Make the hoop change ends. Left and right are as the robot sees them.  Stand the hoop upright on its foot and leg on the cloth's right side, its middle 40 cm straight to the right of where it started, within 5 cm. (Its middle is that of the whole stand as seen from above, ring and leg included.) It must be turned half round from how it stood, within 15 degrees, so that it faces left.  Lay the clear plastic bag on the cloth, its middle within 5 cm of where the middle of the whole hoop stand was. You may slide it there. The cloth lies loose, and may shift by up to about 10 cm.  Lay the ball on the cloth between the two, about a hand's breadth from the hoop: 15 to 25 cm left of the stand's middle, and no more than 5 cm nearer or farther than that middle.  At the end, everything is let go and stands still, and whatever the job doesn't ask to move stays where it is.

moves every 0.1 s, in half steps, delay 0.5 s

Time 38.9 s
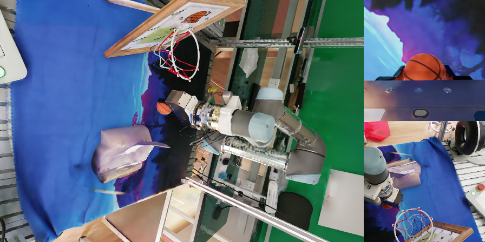C644 R630628204500600500434500575061

R478564507
R497546499
R499526498
R499508498
R499504498
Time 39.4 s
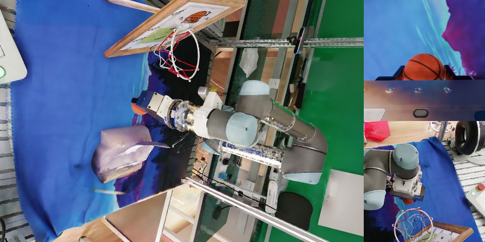C644 R607633209500600500422500563061

hold
hold
hold
hold
R500502500500500500529
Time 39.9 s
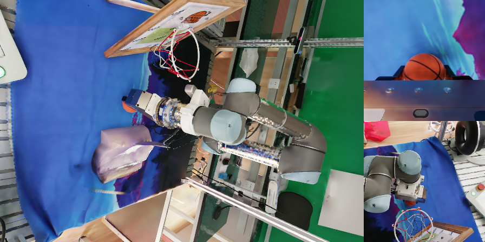C644 R605641210500600500421500562061

R500500500500500500529
R500500500500500500521
R500500500500500500505
hold
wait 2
R500476500
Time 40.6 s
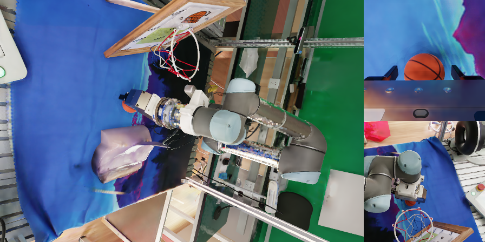C644 R605641210500600500421500562085

R499452498
R506416494
R512402490
R537404479
R553416471
R556440472
R546454476
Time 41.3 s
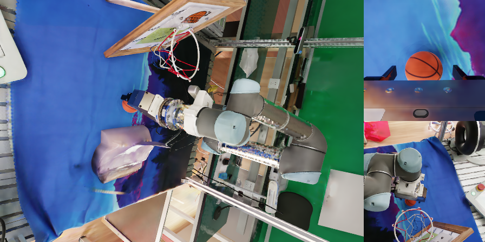C644 R605636209500600500421500562089

R526478488
R513490494
hold
hold
hold
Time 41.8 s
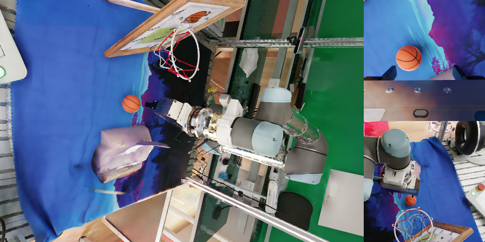C644 R614618205500600500421500562089

hold
hold
hold
hold
hold
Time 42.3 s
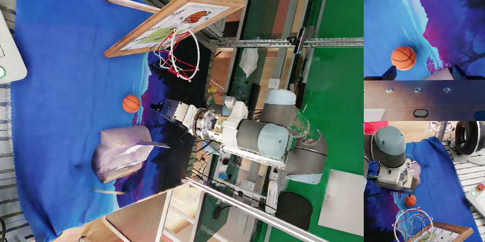C644 R616616203500600500421500562089

hold
hold
hold
hold
hold
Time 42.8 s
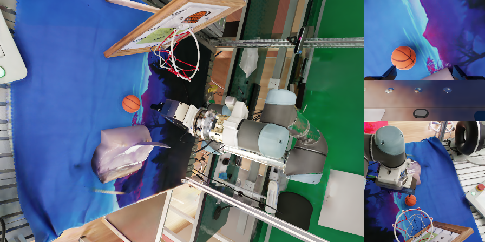C644 R616616203500600500421500562089

hold
hold
hold
hold
hold
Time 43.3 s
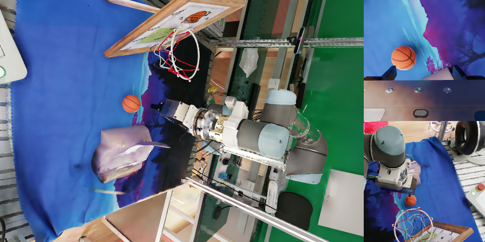C644 R616616203500600500421500562089

done
